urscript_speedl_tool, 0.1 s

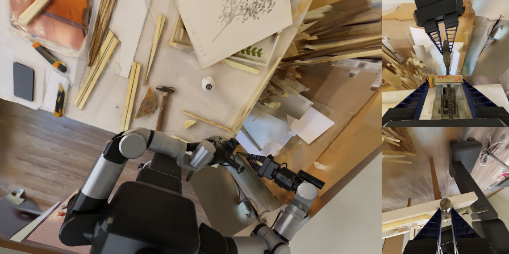R 308 736 -504, -60 80 9, -40 -20 -89, 21. L 228 734 -462, 70 63 -33, -43 0 -90, 78. Camera 769, 1 91 -41, 100 -1 0

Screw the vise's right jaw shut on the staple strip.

speedl(in_tool([0.000, -0.002, 0.004, -1.09, 0.76, 0.63]), a=5) # right
rq_move(229) # right
speedl(in_tool([0.001, 0.017, 0.003, 0.00, 0.00, 0.00]), a=5) # left
rq_move(132) # left
